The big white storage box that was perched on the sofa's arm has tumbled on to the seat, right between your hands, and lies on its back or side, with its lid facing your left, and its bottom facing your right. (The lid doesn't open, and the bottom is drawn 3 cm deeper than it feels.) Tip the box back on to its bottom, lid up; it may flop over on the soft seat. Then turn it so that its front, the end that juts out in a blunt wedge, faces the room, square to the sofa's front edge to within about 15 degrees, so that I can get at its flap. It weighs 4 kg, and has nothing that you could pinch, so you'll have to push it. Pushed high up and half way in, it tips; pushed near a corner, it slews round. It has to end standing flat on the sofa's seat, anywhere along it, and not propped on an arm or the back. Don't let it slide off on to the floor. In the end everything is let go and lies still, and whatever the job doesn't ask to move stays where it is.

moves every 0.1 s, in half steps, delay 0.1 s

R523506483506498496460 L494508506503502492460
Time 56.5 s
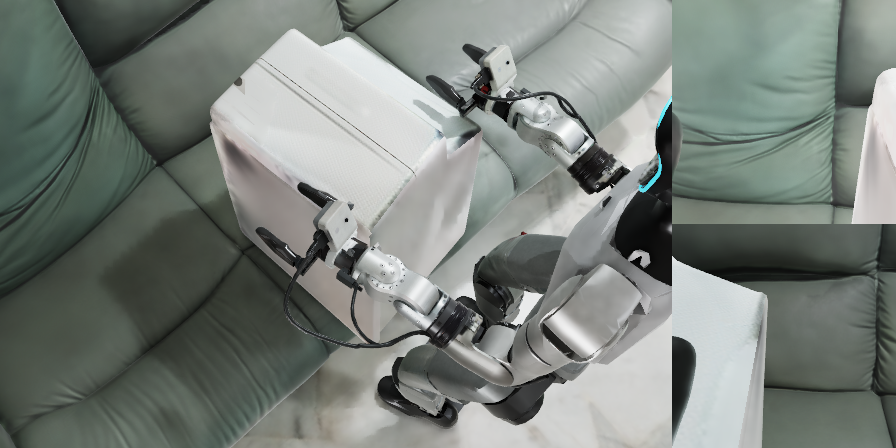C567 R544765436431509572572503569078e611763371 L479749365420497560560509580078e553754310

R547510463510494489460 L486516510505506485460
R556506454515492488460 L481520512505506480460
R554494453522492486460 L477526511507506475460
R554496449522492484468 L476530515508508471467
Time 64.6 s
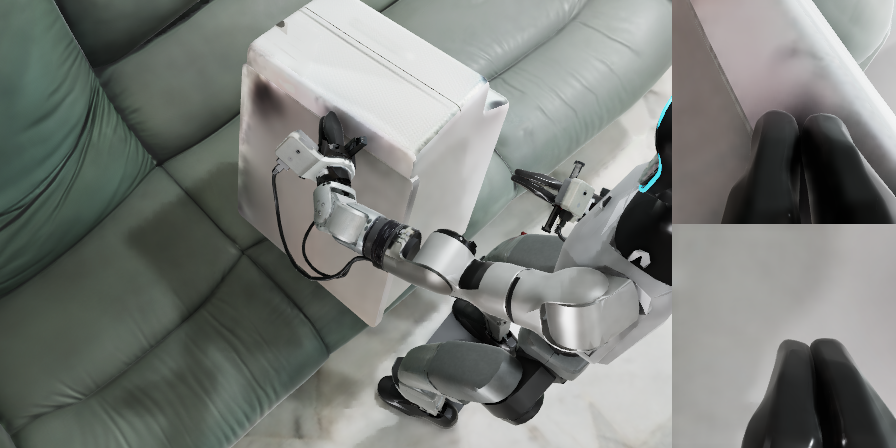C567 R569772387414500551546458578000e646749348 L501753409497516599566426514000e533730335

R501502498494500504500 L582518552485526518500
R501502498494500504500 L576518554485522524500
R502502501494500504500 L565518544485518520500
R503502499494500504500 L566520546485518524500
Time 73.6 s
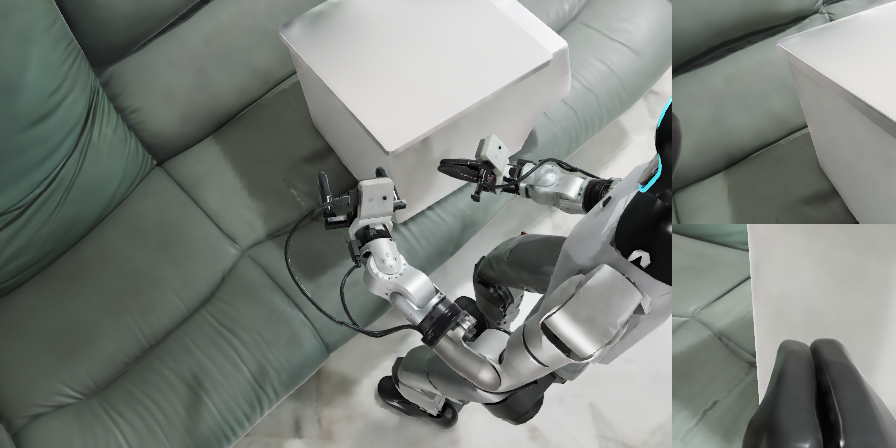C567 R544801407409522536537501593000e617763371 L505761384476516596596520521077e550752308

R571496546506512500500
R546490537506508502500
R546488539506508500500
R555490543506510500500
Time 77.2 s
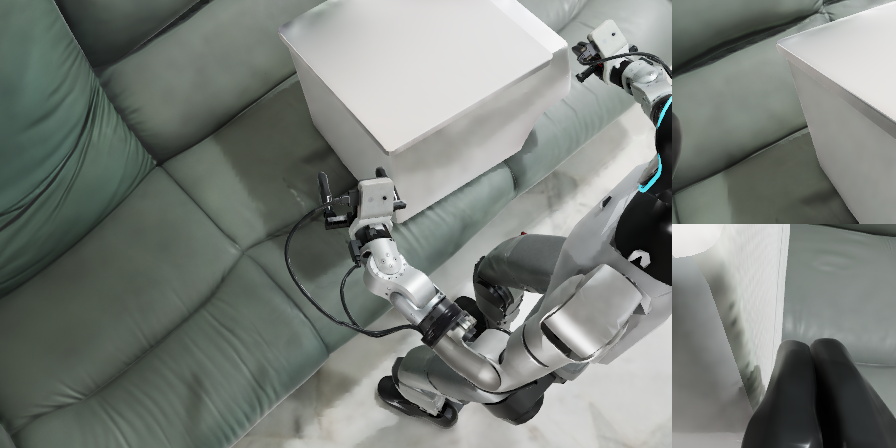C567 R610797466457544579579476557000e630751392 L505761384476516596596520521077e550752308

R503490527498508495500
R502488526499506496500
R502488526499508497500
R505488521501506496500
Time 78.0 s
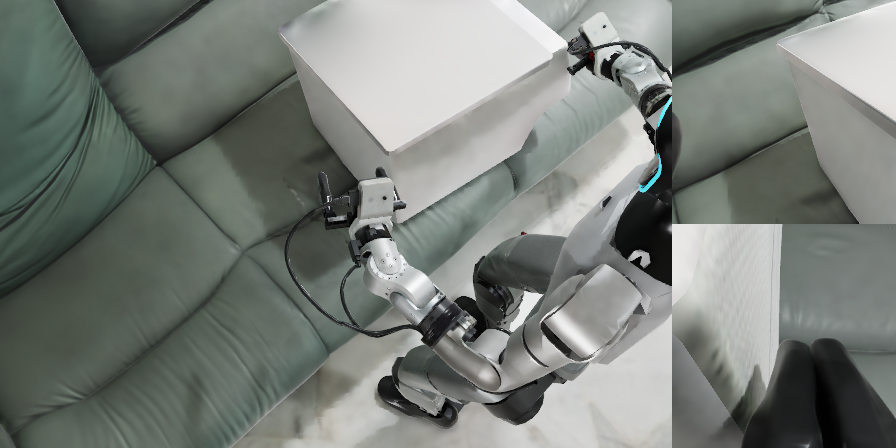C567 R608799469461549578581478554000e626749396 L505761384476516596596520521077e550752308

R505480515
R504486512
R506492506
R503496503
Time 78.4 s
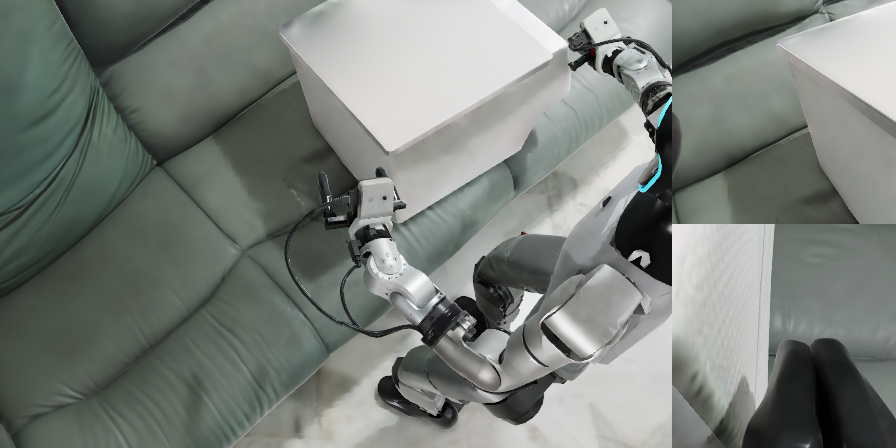C567 R609797471462547580581476553000e626749396 L505761384476516596596520521077e550752308

hold
hold
hold
hold
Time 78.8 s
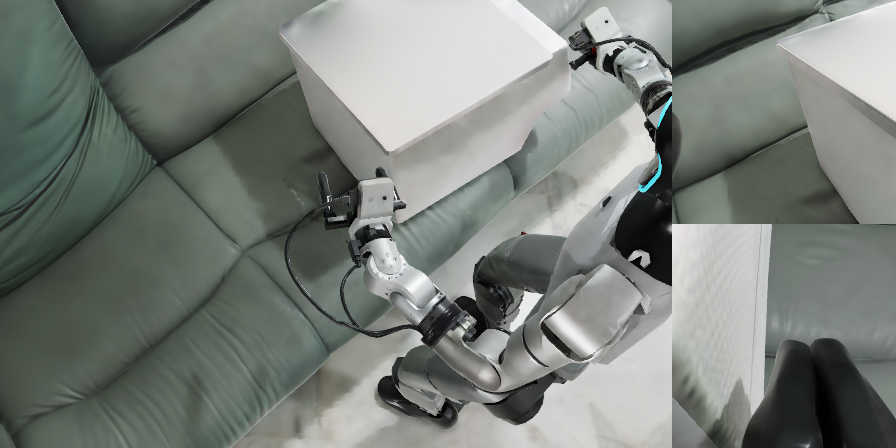C567 R609797471462547580581476553000e625748397 L505761384476516596596520521077e550752308

R481504500490494499500
R462510499480486497500
R459516490477484500500
R472522477477484505500
R479524469480488508500
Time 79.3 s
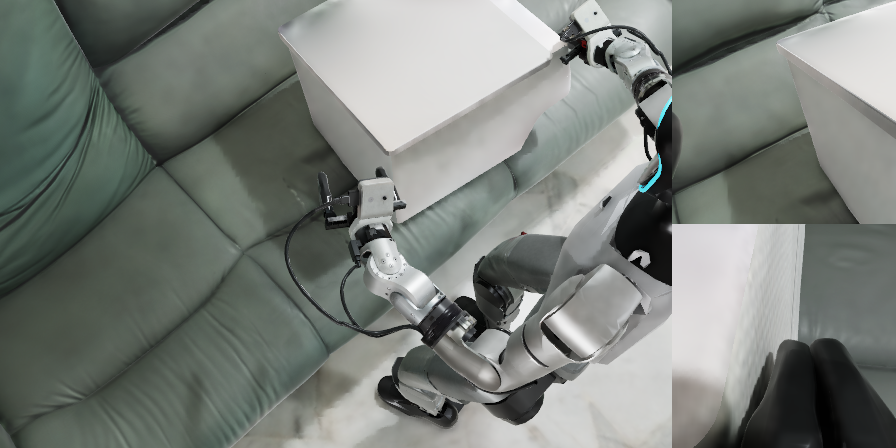C567 R603797472456552573578481560000e622746400 L505761384476516596596520521077e550752308

R472522471482488510500
R463520466483484513500
R456520457480478516500
R453516447481472519500
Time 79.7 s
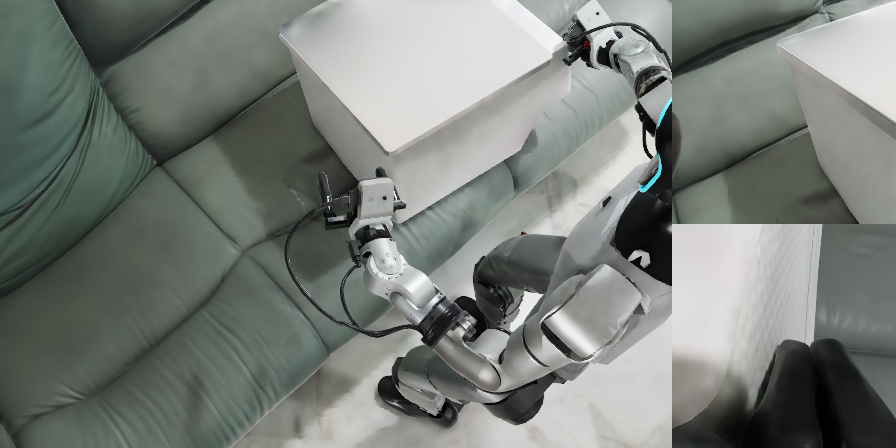C567 R603797470453555569577487563000e622745401 L505761384476516596596520521077e550752308

R452516439478470520500
R452514432480468521500
R450514430478468520500
R445512428479466522500
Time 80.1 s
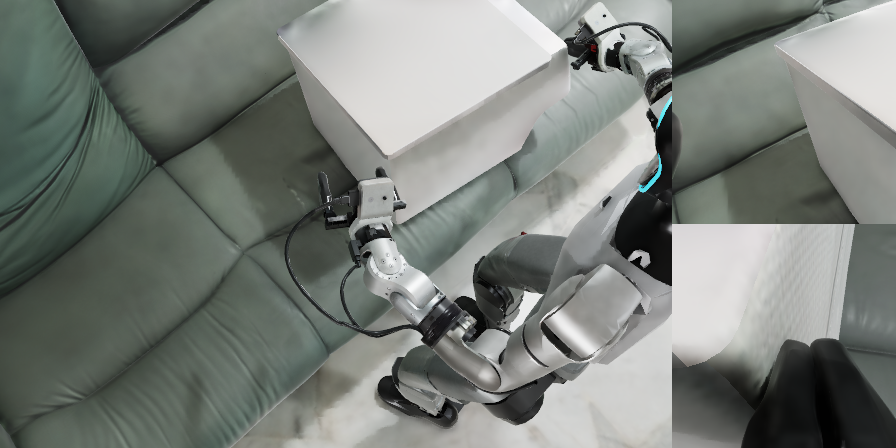C567 R603796466444555562571493570000e627746399 L505761384476516596596520521077e550752308

R444512423477466524500
R443512421479464524500
R442512418479464524500
R440510418479462522500
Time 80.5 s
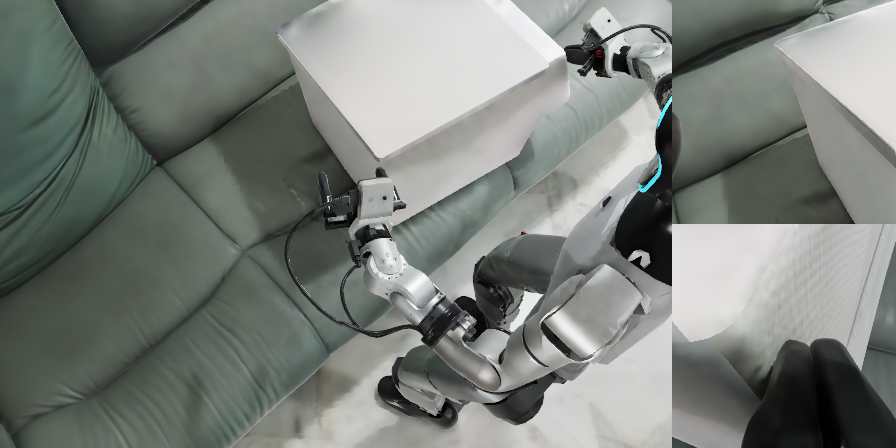C567 R602795460435554554564500577000e631747396 L505761384476516596596520521077e550752308

R439508415479462522500
R439508415479462522500
R439506413479462524500
R439506413481464525500
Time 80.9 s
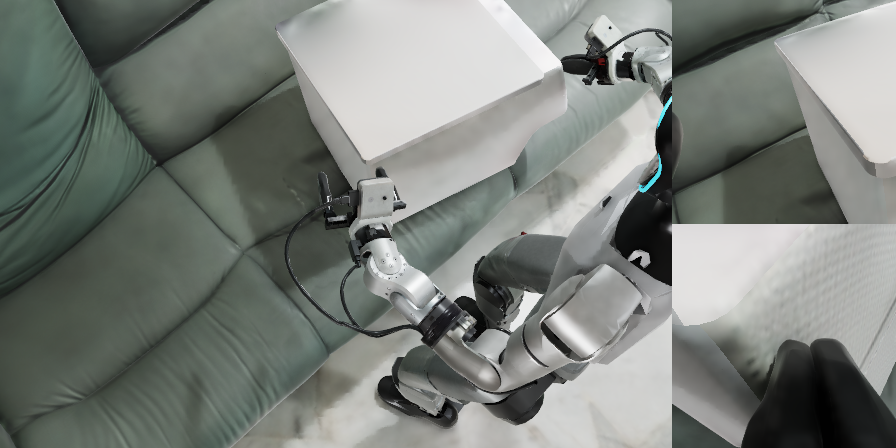C567 R600795454427553543554506584000e633747394 L505761384476516596596520521077e550752308

R439504413481464525500
R439504415483466524500
R439504415484466522500
R439502415486468523500
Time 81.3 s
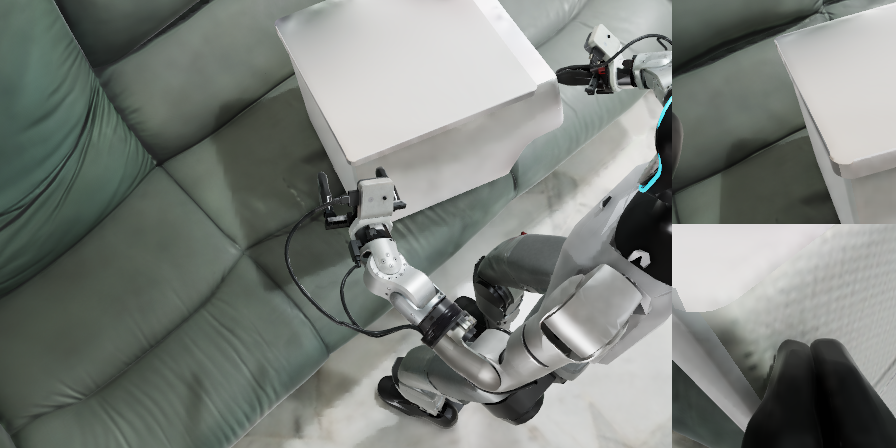C567 R597794447419550532544512589000e635748392 L505761384476516596596520521077e550752308

R440502416486468523500
R440500418486468523500
R441500420486468523500
R442500423488472523500
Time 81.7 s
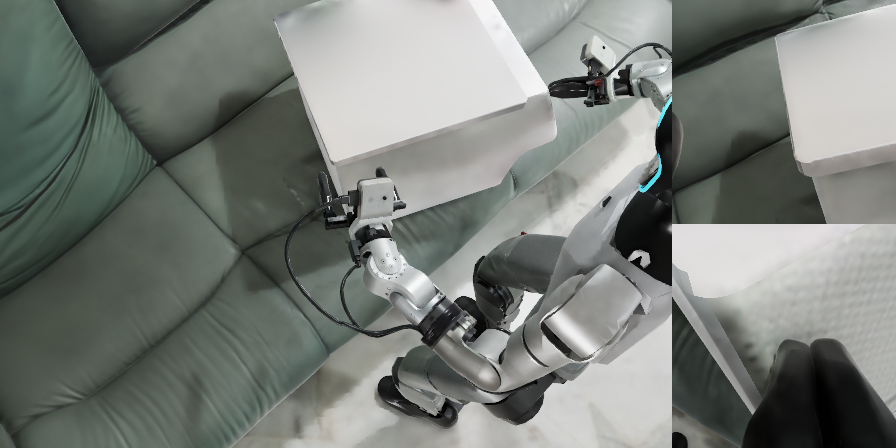C567 R592793439414545522533517593000e636750390 L505761384476516596596520521077e550752308

R443498425488474521500
R445498428489476519500
R445496428489476519500
R446496430491476520500
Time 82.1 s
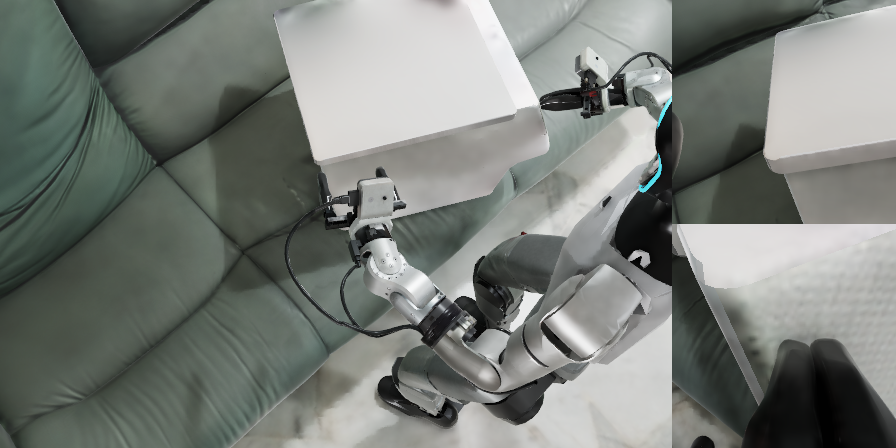C567 R588793432409540513523520595000e636751387 L505761384476516596596520521077e550752308

R445494432491478520500
R447494435491480520500
R448494437492482518500
R449494440493482519500
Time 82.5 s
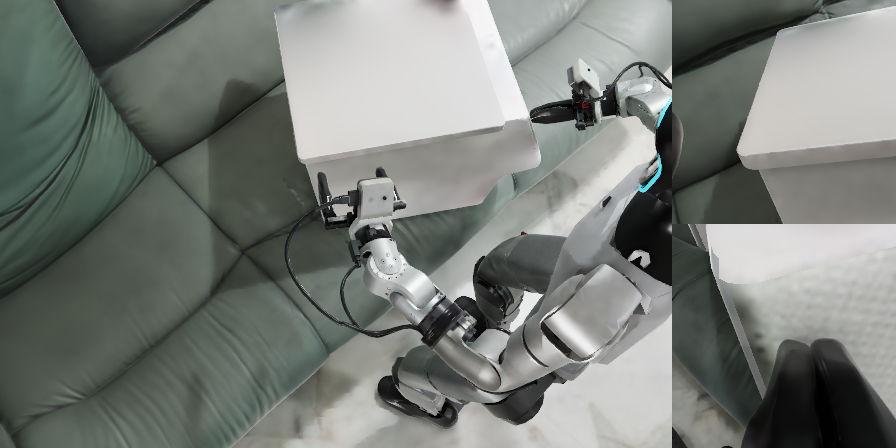C567 R583793425406535505514523596000e636753385 L505761384476516596596520521077e550752308

R448494442493484519500
R450492444494484517500
R448492444494484517500
R447492445494484517500
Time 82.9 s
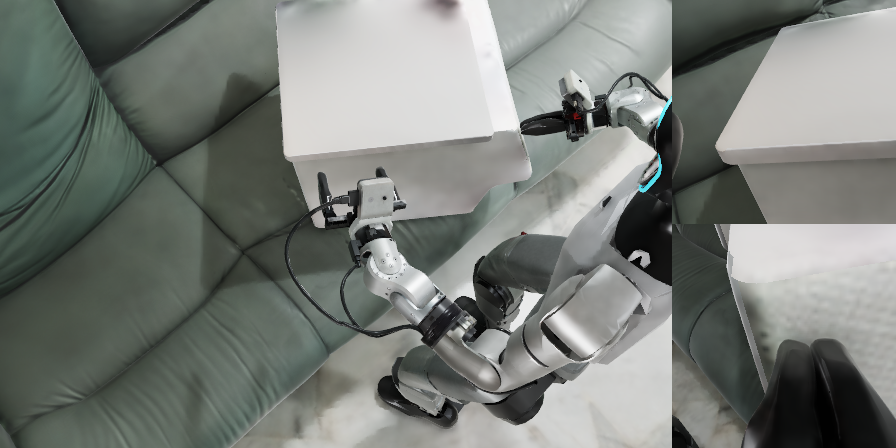C567 R578792419404529499506526596000e635755383 L505761384476516596596520521077e550752308

R448492450494486517500
R445490451495488515500
R444490453497490516500
R444490455497490516500
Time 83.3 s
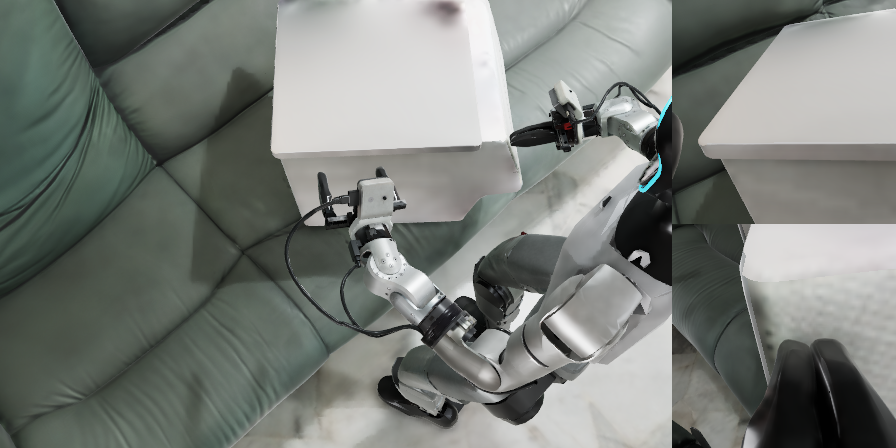C567 R572792412403523492499528596000e633757381 L505761384476516596596520521077e550752308

R445490457497490516500
R444488459497490514500
R444488459497492514500
R444488461500494513500
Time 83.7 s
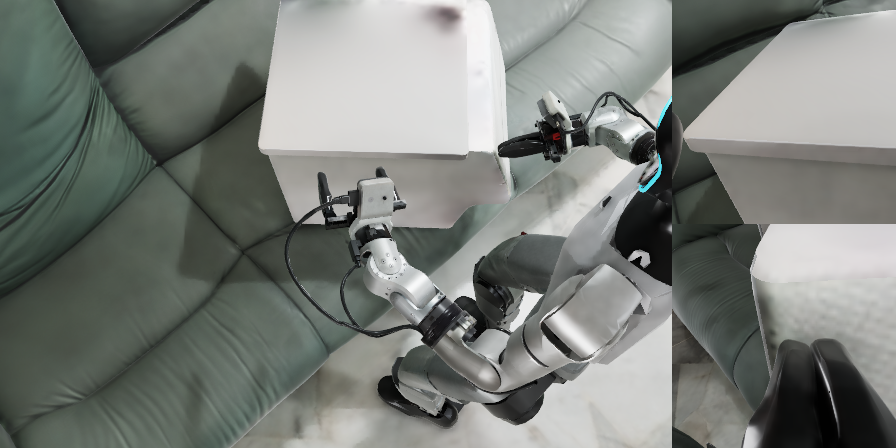C567 R567792408402519488494528596000e631758380 L505761384476516596596520521077e550752308

R442486461500494513500
R453486471499496510500
R454486473499496510500
R455486476498496512500
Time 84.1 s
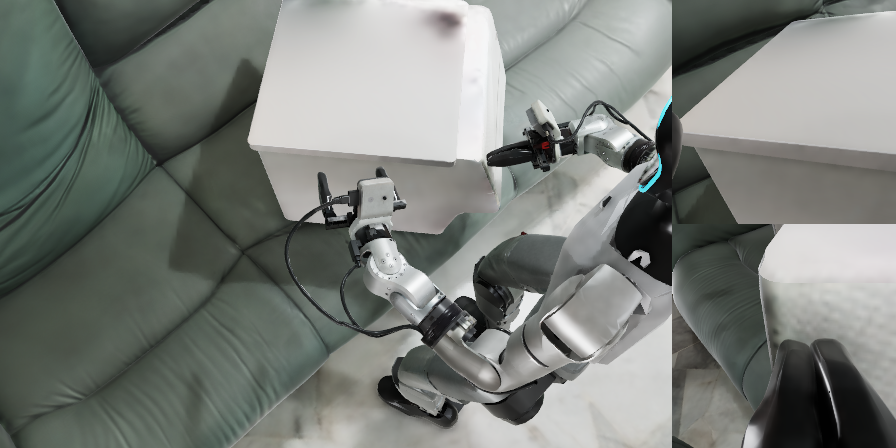C567 R563791404402517486491528596000e629759378 L505761384476516596596520521077e550752308

R452486475498496512500
R462486480499498510500
R465486484499500508500
R465486484499500508500
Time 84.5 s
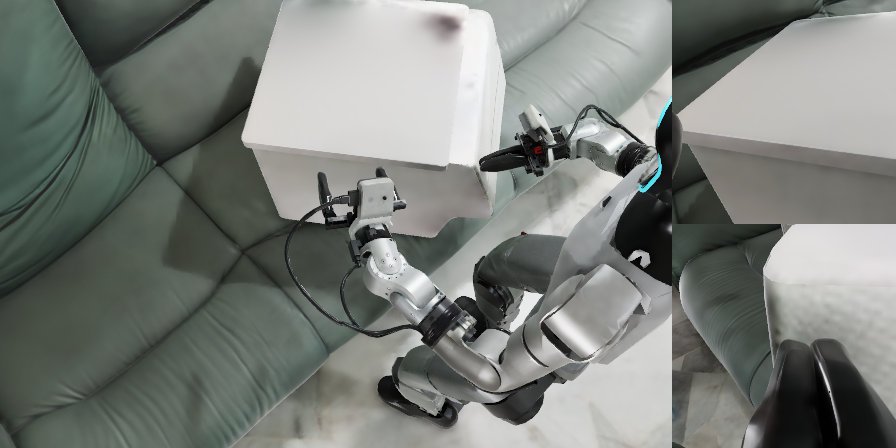C567 R559791401402515485489528595000e627760378 L505761384476516596596520521077e550752308

R462486482499500510500
R462486482499498510500
R459484484499498510500
R467486486499500510500
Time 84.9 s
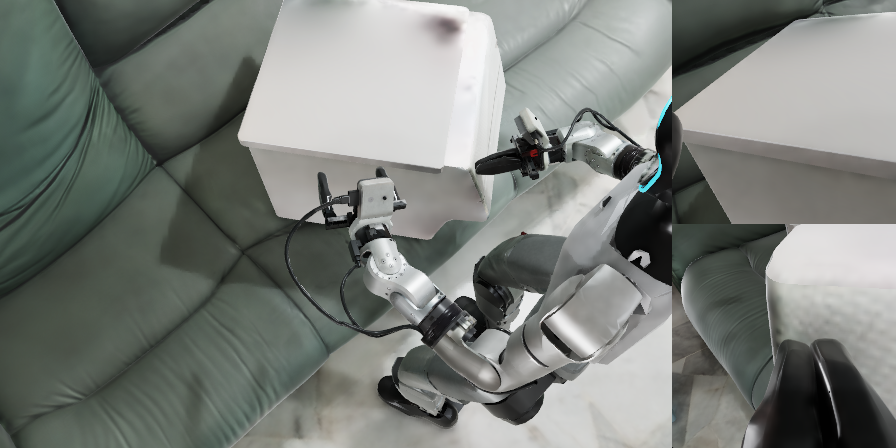C567 R557791400402514484488528595000e626760377 L505761384476516596596520521077e550752308

R472486490499500508500
R475486493499502508500
R475486493497500508500
R475486493497502508500
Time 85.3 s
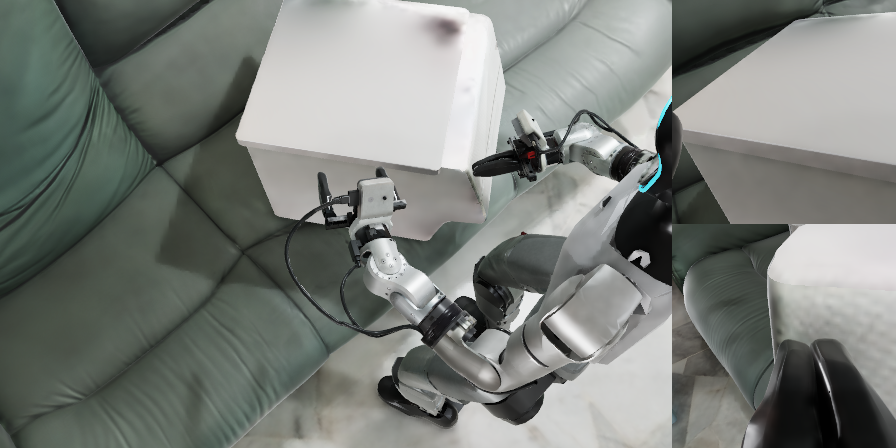C567 R556791399402514483487527595000e626761377 L505761384476516596596520521077e550752308

R475486493497502508500
R477486494499502508500
R477486494499502508500
R477486494499502508500
R477486494497502508500
R477486494497502508500
R477486494497502508500
R477486494497502508500
R489490494495502507500 L487498489500494500500
R502492494495504507500 L474496478500490500500
R513500500492506506500 L452490460500482500500
R521510507490510503500 L441486452500478500500
R524524515490514499500 L434484445501476498500
R526532517489516496500 L433486443503476499500
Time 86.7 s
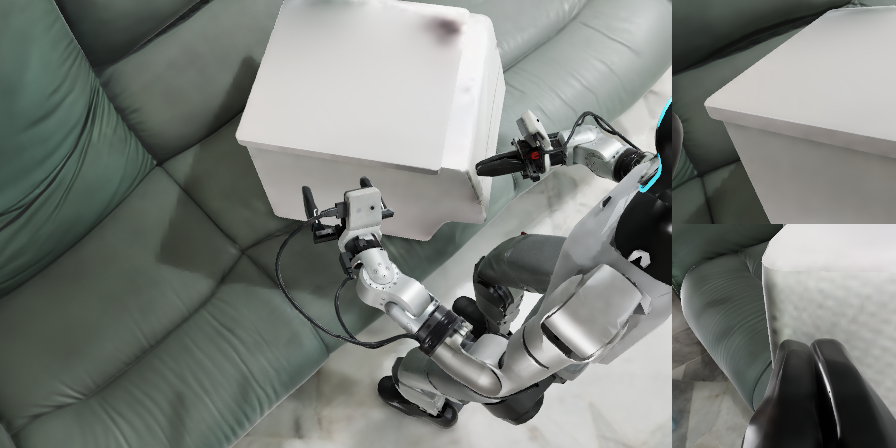C567 R559793400402513486491529595000e626761376 L498760378467517593593520530077e549751306

R512532515488518498500 L441488450503480499500
R497526514487520500500 L449492457503482499500
R482510504494516506500 L469492474501488498500
R476494496498510512500 L483492488502494501500
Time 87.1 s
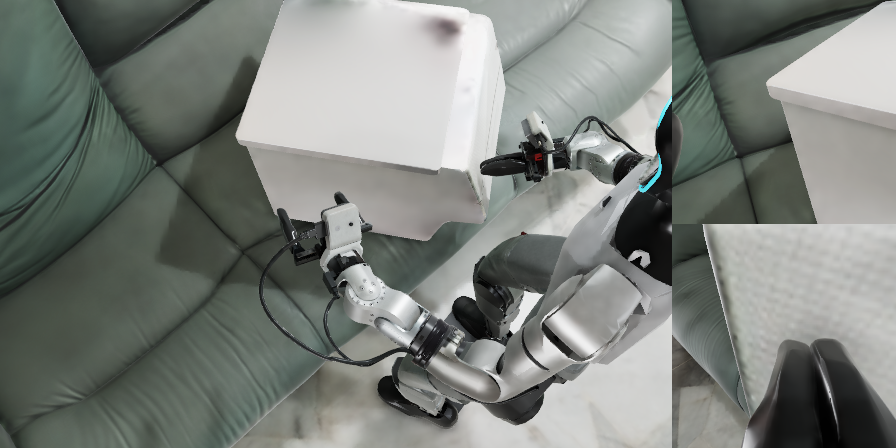C567 R561798403401515495500533594000e624761376 L489759371457517589590520540077e547750304

R470488488500504513500 L493494495
R467488484498502512500 L494492498
R459486479499500510500 L494494498
R450486474499498510500 L494494498
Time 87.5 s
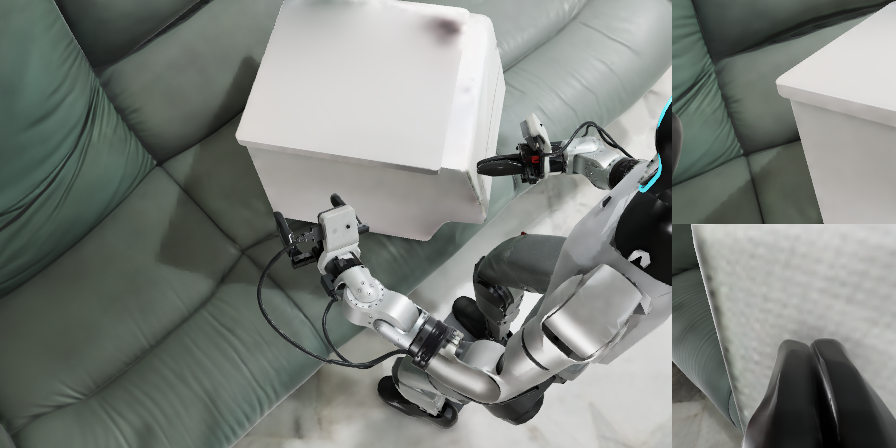C567 R559797403401512499503533595000e622762375 L488759370456517588589520541077e547750304

R442484471499498510500 L496494499
R438482470500496511500 L498496499
R440482471500496511500
R438480470500496513500
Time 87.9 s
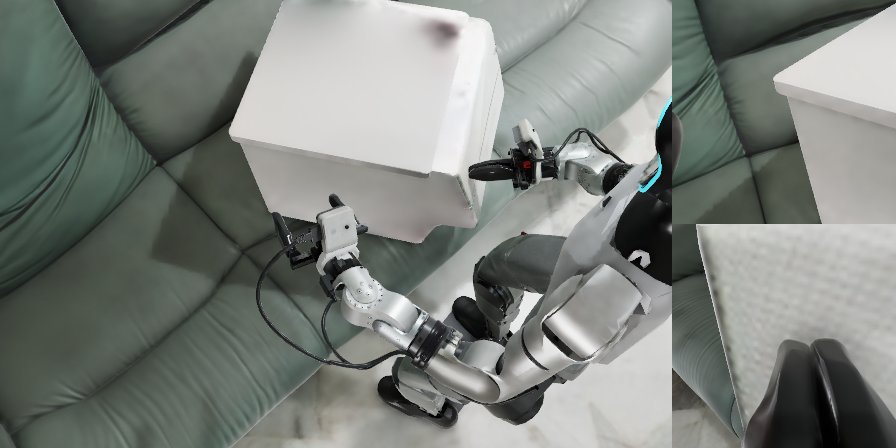C567 R555797401401510499502532595000e621762374 L488759370455516588589519542077e547750304

R442480473500498511500
R442480473503498510500
R443480476504498508500
R439478474504496508500
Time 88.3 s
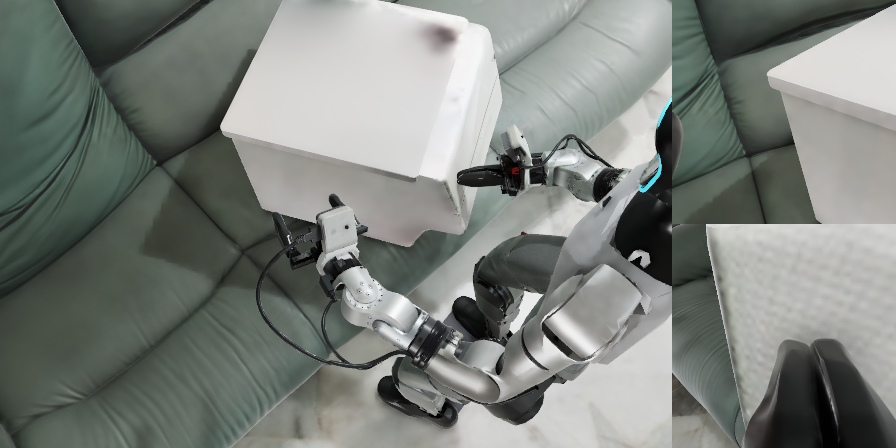C567 R550797398400509499502531595000e618763373 L488759370455516588589519542077e547750304

R440478477504498508500
R441476480506498508500
R441476480506498508500
R443476482506498508500
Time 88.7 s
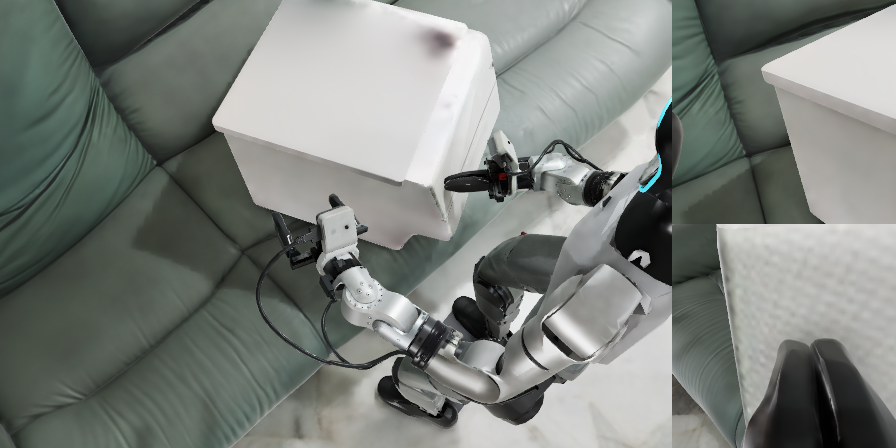C567 R544797395400509497500529596000e615763373 L488759370455516588589519542077e547750304

R444476485506500506500
R446476485509500505500
R447476488509500505500
R446474490511498506500
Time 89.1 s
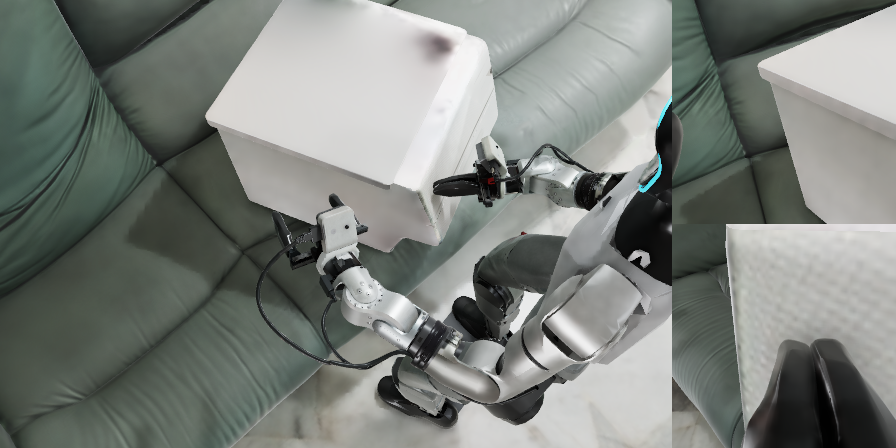C567 R540797393401511496499525597000e612763373 L488758370455516588589519542077e547750304

R446474490509500505500
R448476490509500503500
R448476490509500503500
R448474492511500504500
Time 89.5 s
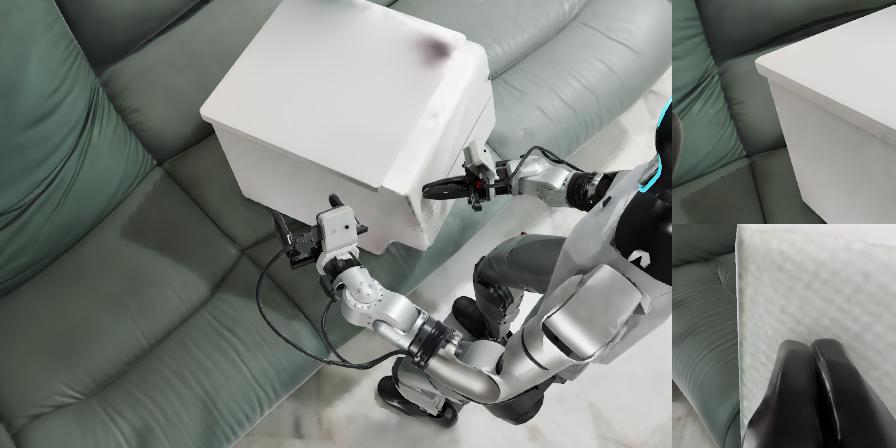C567 R535796391401513494496520598000e609763374 L488758370455516588589519542077e547750304

R449474495511502506500
R451474496511502504500
R452474498511502504500
R451474500514500503500
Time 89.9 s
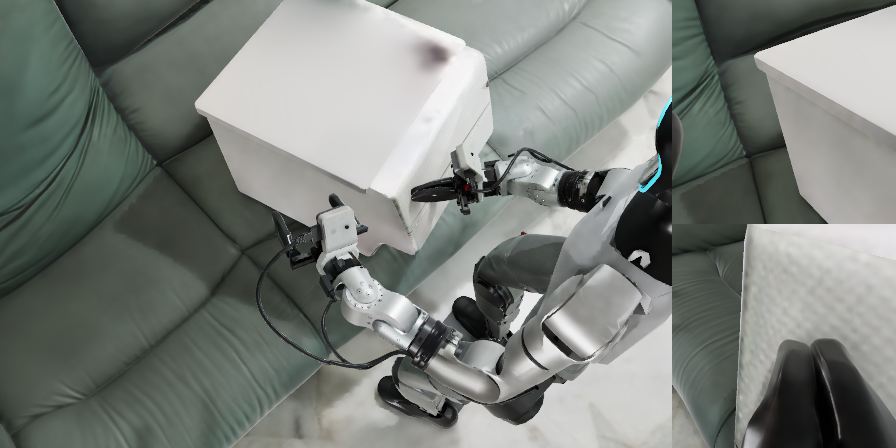C567 R530796390401515492494514599000e606762374 L488758370455516588589519542077e547750304

R451474500514500503500
R453474503515502501500
R456476504515502501500
R454476505515502501500
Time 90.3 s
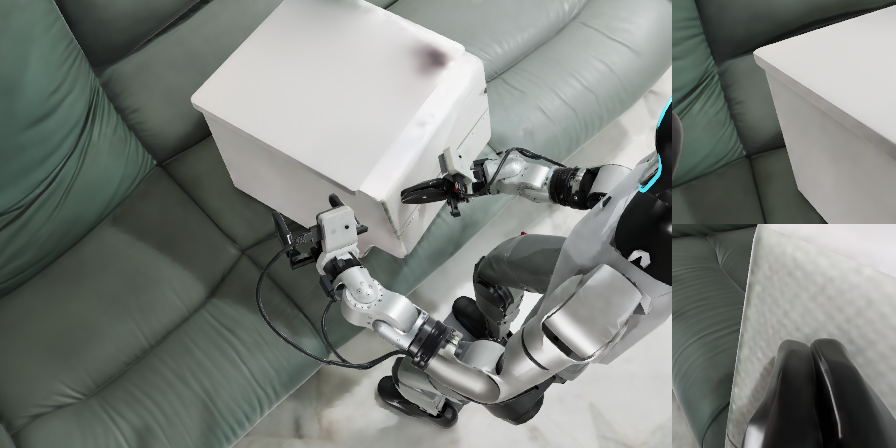C567 R526796389402519490491507599000e603761375 L488758370455516588589519542077e547750304

R454474505515504501500
R455476508515504501500
R457474508516504501500
R456474510516504501500
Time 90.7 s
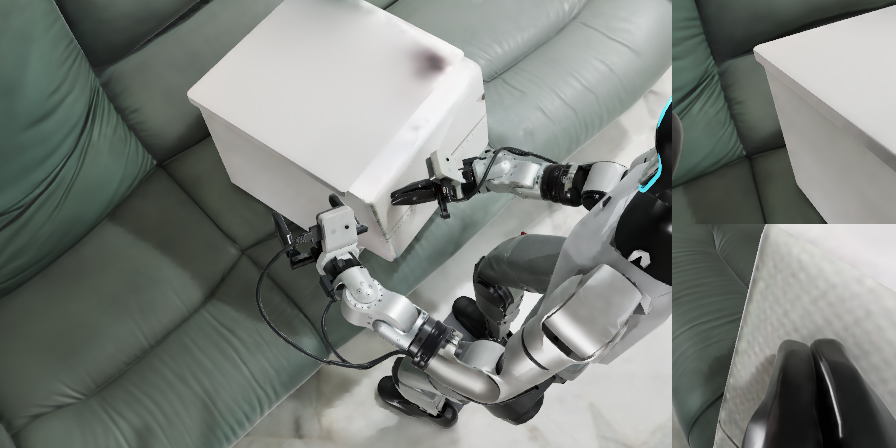C567 R521795388403523488487499599000e600760377 L488758370455516588589519542077e547750304

R458476511516504501500
R456474512516504501500
R457474513516506501500
R459476513517506500500
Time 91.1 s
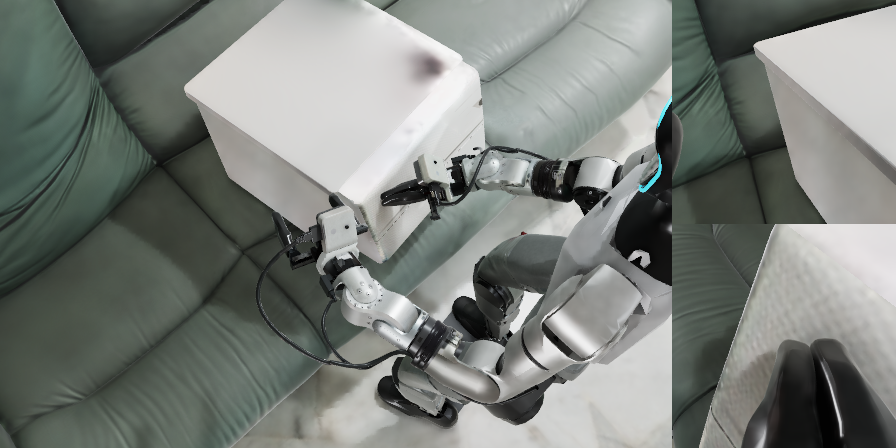C567 R517795387404527487485492599000e597759378 L488758370455516588589519542077e547750304

R457474513517504500500
R457474515517504500500
R459474515517506500500
R461476516517506500500
